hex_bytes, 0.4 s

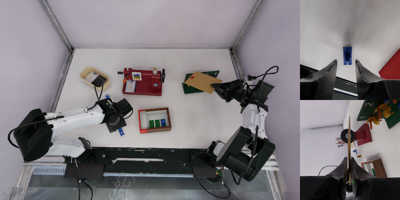R 301 664 436, -50 31 81, 23 95 -22, 3. L -178 826 293, -13 95 27, 89 -1 46, 33. Camera 874, -1 88 48, 100 1 0

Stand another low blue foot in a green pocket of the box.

800800800800800800FFF7E080A88C7FE7E97F397B
